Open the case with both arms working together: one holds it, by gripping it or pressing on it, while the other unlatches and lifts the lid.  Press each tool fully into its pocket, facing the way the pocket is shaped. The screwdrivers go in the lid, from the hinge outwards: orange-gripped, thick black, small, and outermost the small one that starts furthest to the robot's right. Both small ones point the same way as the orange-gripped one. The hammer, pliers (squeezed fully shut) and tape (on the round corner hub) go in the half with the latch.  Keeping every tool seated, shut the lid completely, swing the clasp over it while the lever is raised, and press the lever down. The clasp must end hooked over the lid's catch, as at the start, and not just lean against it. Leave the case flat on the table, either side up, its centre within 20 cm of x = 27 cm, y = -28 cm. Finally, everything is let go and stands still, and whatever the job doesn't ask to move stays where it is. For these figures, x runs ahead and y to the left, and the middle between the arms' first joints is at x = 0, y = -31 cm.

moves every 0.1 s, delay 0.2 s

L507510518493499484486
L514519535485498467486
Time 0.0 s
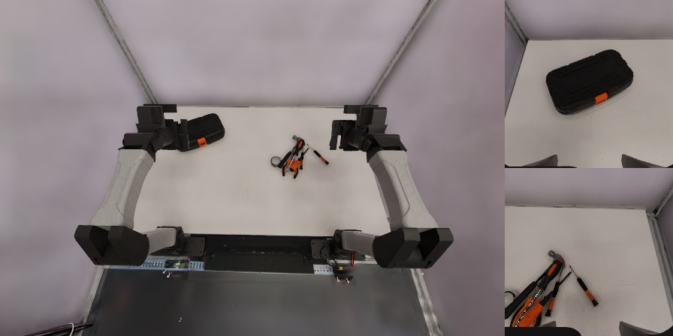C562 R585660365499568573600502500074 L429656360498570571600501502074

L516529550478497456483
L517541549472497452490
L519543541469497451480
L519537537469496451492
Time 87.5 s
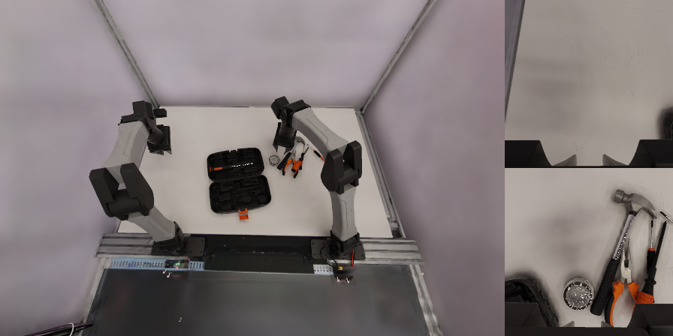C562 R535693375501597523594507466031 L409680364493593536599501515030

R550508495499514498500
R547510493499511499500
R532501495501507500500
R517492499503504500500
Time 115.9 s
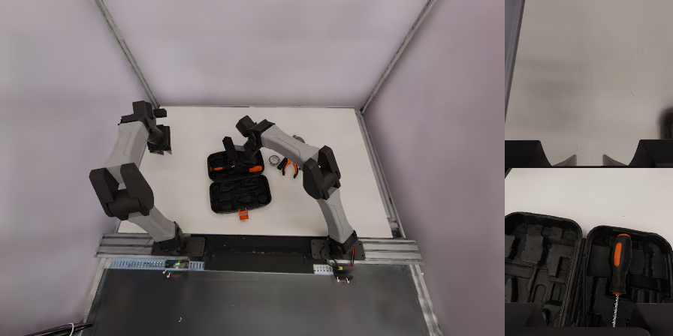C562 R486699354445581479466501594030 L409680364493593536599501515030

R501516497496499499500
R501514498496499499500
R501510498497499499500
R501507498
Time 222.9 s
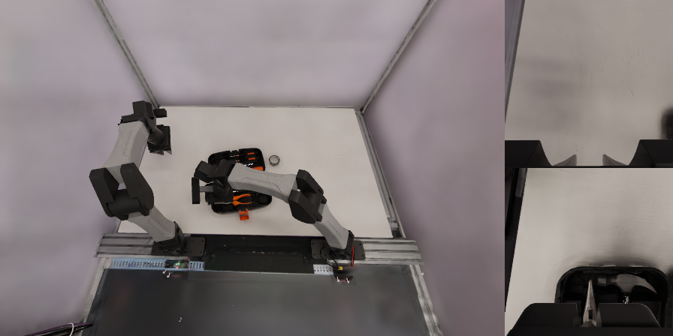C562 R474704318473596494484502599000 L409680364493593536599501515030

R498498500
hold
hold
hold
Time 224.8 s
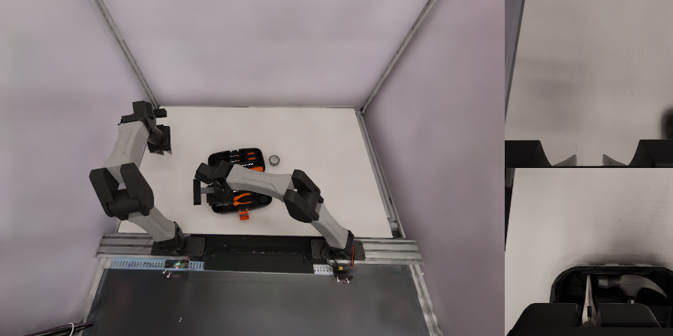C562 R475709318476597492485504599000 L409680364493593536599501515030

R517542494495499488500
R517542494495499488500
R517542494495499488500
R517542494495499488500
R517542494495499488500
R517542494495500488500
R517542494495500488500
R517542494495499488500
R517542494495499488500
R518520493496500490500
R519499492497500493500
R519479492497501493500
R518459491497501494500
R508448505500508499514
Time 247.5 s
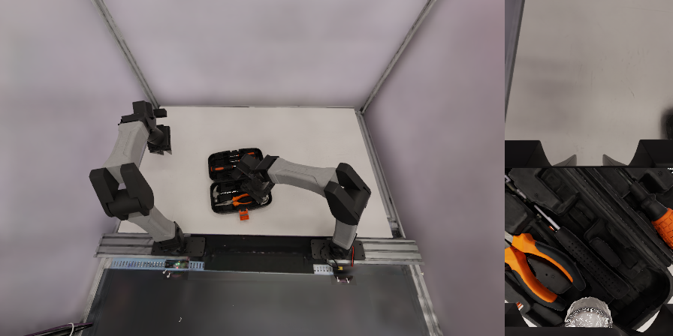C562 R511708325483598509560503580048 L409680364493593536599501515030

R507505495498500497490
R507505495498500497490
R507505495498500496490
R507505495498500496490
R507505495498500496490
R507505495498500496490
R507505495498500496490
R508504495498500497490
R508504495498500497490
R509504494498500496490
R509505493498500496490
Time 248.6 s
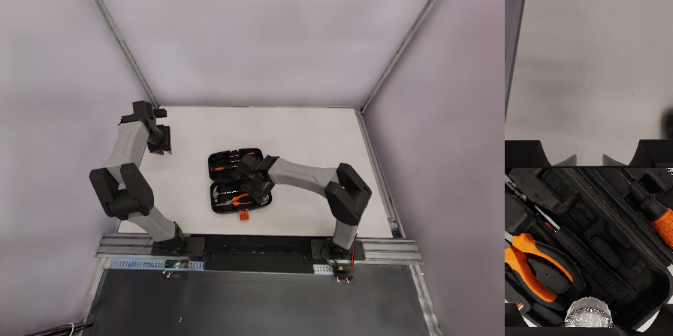C562 R511708325482598509560503580048 L409680364493593536599501515030

R510505493498500496490
R511504493498500496490
R510505494497500496490
R509504494497500496490
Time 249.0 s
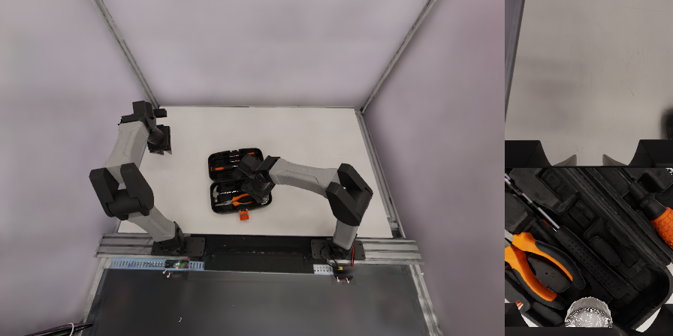C562 R512708325482598509560503580048 L409680364493593536599501515030

R508504494497500496490
R508504494497499496490
R508504494497499496490
R508504494497500496490
R508504494497500496490
R508504494497499496490
R508504494497499496490
R509505493497499496490
R509505493497500496490
R509505493497500496490
R509504493498499497490
R509504493498499496490
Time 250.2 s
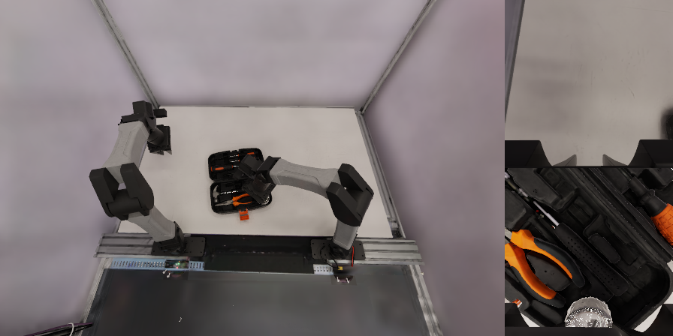C562 R512708324482598509560503580048 L409680364493593536599501515030

R509504493497499496490
R509504494497500496490
R509504494497500496490
R508504493497499496490
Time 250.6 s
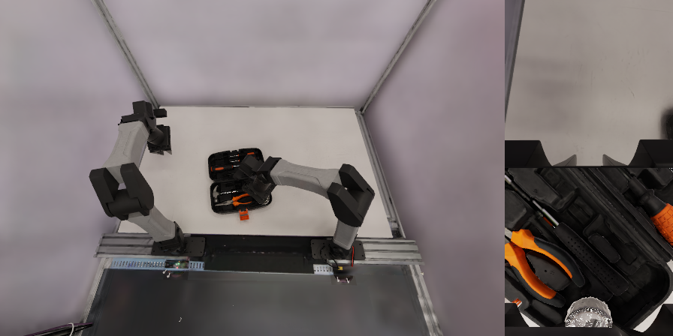C562 R512708324482598510560503580048 L409680364493593536599501515030

R508504493497499496490
R508504494497499496490
R507505494497500496490
R506505494497499496490
R505505494497499496490
R505506494497500496490
R504506495497500496490
R503506495497500496490
R504506496497500496490
R504506496497500496490
R504506496497500496490
R504506496497500496490
R504506496497500496490
R504506496497500496490
R504506496497500496490
R504506496497500496490
R502503497497500496490
R501501499497500496490
R501501499497500496514
R501501499497500496510
R501501499498500497509
R500502498497500497500
R500502498497500497500
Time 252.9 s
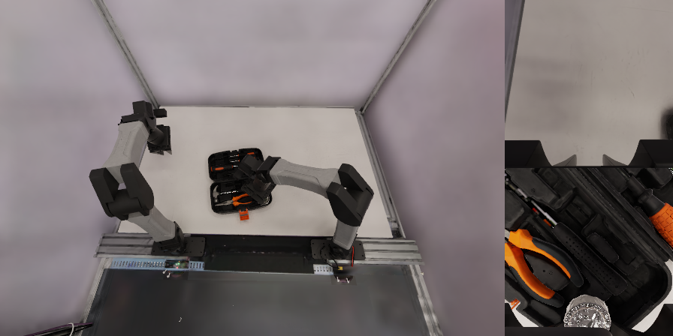C562 R513708325483598510560502580054 L409680364493593536599501515030

R500502498497500497500
R500501498
R500501498
R500501498
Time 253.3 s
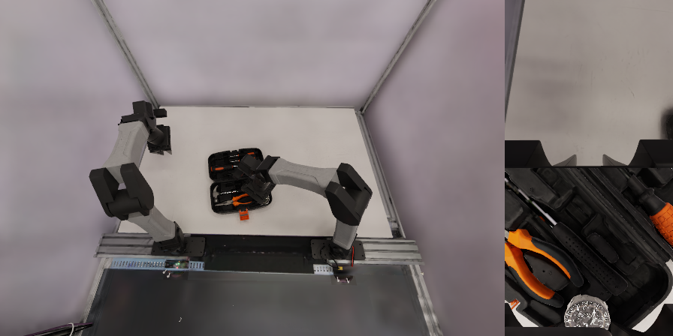C562 R513708325484598509560502580054 L409680364493593536599501515030

R500501498
R500501498
R500501498
R499501499
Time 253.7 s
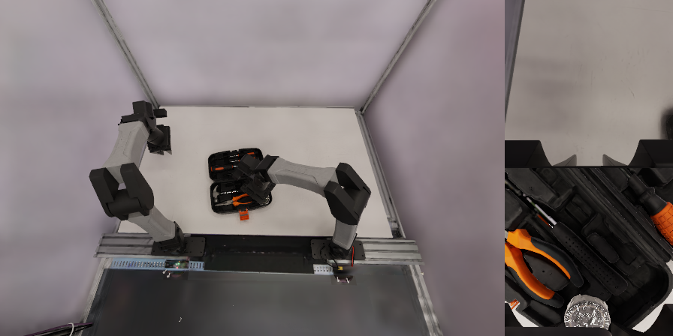C562 R513708325485599508560502580054 L409680364493593536599501515030

hold
R498479499500498502500 L523501502500495500493
R497456500502497504500 L545502505501491501493
R484444505505491514500 L566503507501490500500
R471438511509485525500 L573504507502491500500
R470447511513479538500 L568504507502490500500
R470457509516475547500 L564505507501490500500
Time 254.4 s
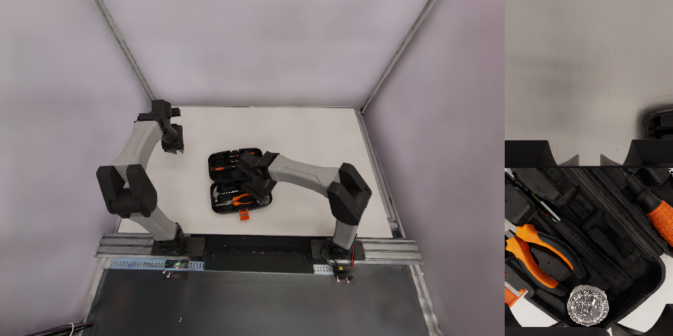C562 R513703324486599507558503581055 L425680366493593535599501515024

R477468508519473552500 L563506509500491501493
R476473509521473553500 L564505510500492501493
R472470512524472555500 L566504509500493501500
R469464514527472557500 L566503508500495501500
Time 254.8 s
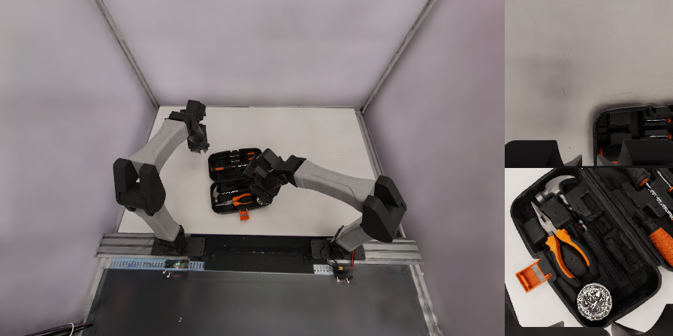C562 R513697322454588508541513590055 L449681368493593536599501517016

R478471517527478550500 L562505512501496501500
R487479519526483544500 L557508515502498501500
R486480518524487533473 L534516515502497501500
R482477516522489525473 L514523514501496502500
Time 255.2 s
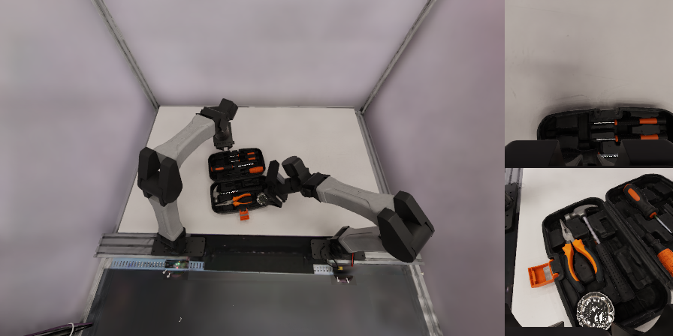C562 R514700322422563506521517596055 L473682372494592539599500516016

R480480512517491517462 L499529511499496503500
R484491506512492511484 L493533512498496503500
R489493503509494508493 L493527510499497502500
R491489502509495508506 L493521508499497502500
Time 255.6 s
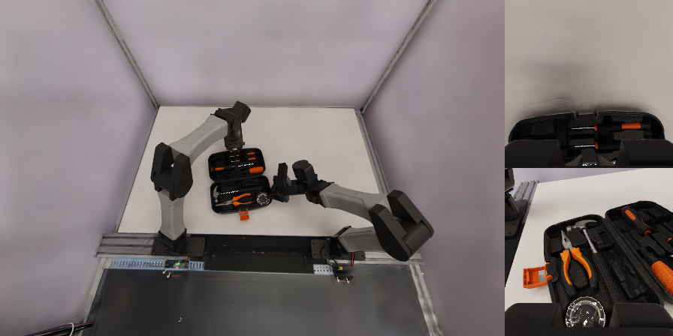C562 R513702325413549508515511598007 L480687374493592538599501515016

R490483504510496508500 L495513507
R490481505510496508500 L497509507
R490481505509496508500 L497509507
R490482504509496508500 L497509507
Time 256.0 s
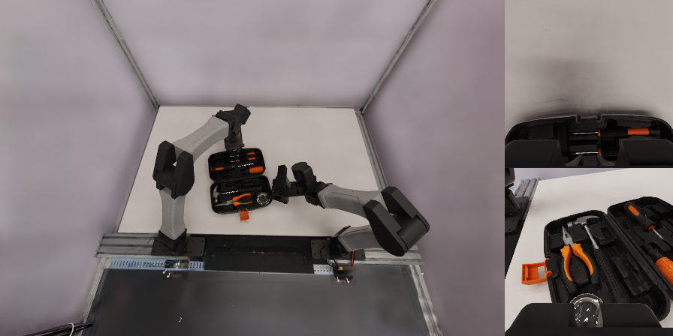C562 R513704325413548507514511598002 L479691374492593537599502516016

R491483504508496507500 L496509506
R493486503507497505500 L497506504
R495488502505498504500 L498502501
R497492501503499502500
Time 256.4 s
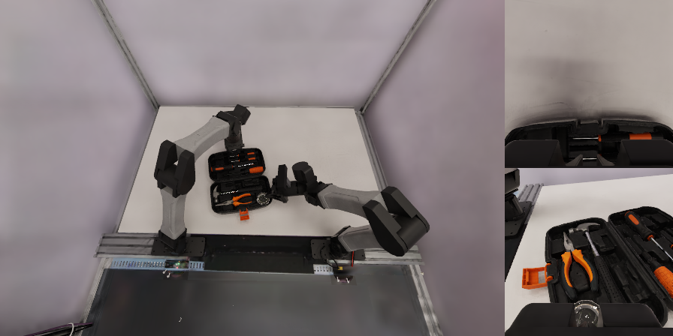C562 R511702325411545507511508599002 L479693376491592537598503517016

R499496500
hold
hold
hold
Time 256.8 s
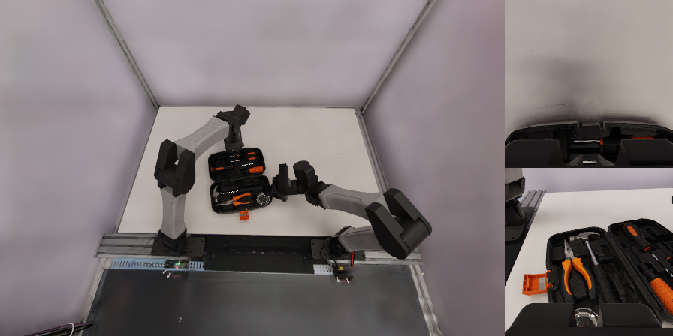C562 R510699326409541507510504599002 L478693376490592537598503518016

hold
L498500509499501500500
L495502518499501501500
L496501530
L496499536500501499500
L497496524
L499498513500503499500
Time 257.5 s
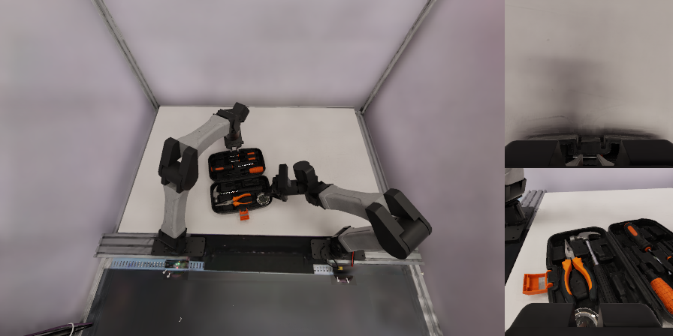C562 R510699326409542507510504599002 L477695383489592538598503520016

L502502507499504499500
L504509503499504499500
R499499502 L504513501498504499500
R499499502 L504510501499504499500
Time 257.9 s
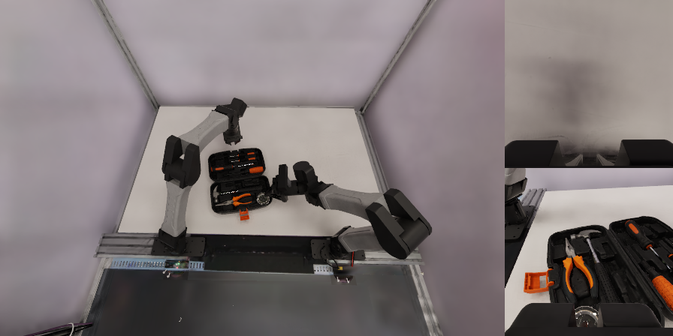C562 R511699325410542507510505599002 L476696388489591539598503522016

R499499502 L504511498499504499500
R499499502 L504512496498504499500
R499499502 L504512495498503499500
R499499502 L505508495499503499500
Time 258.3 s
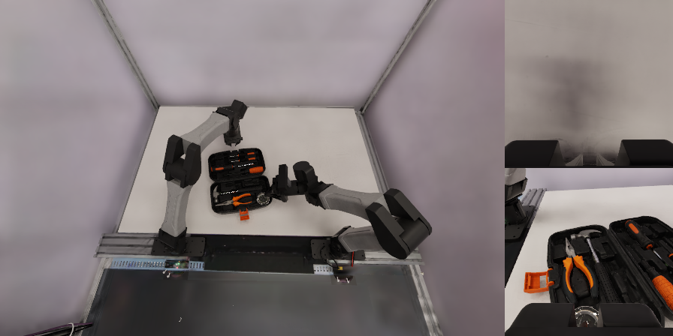C562 R511700325410542507510505599002 L476699388489592539598503521016

R499499502 L506506495499503499500
R499499501 L506504493499504499500
R499499501 L507501495500503498500
R499499502 L506499496500503498500
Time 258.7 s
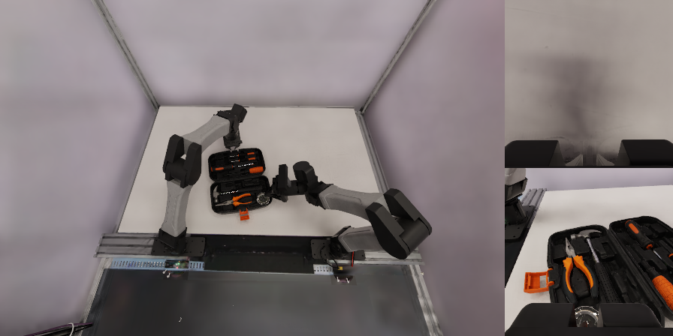C562 R511700325410542507510505599002 L475703387488592537598505521016

R499499502 L506495498501503498500
R499499502 L506493498501503498500
L506493498501503498500
L506492498501503498500
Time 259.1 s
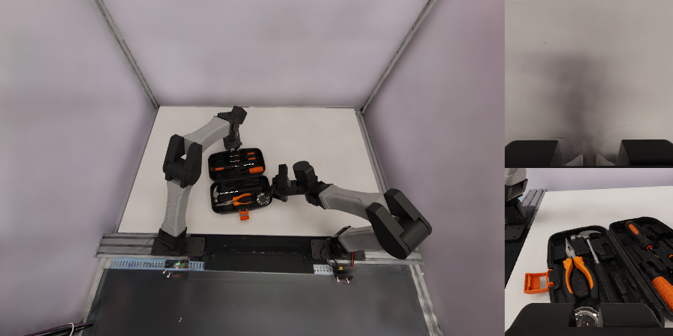C562 R510699325410542507510505599002 L475705386488592536598505521016

L506491498501503498500
L506492498501503498500
L505492499
L504492499
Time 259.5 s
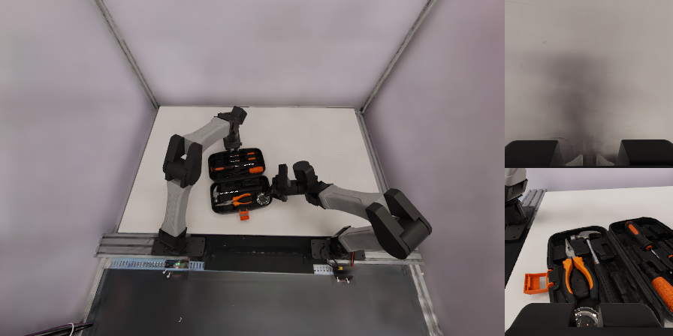C562 R510699326410542507510505599002 L475705386488592536598505521016

L504492499
L502495500
L500498500
hold
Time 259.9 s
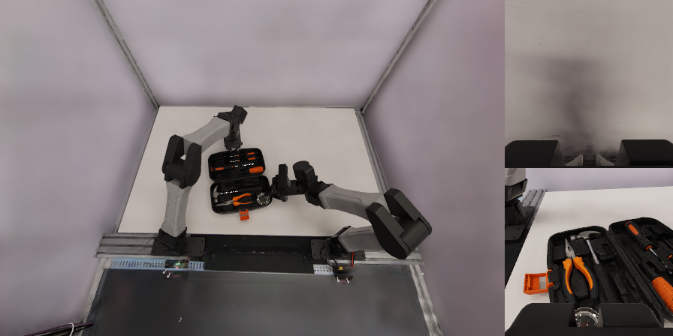C562 R510699326410542507510505599002 L476703386490592537598503519016

L498501500
L498501500
L498501500
L498501500
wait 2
L499501501499499500515
L500501501500499500515
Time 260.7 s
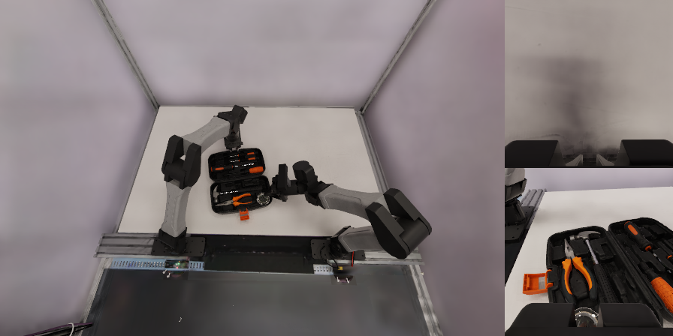C562 R510699326410542507510504599002 L476703386491592538598503518016

L500502498500499500506
L500503495
L499503496
L500503494
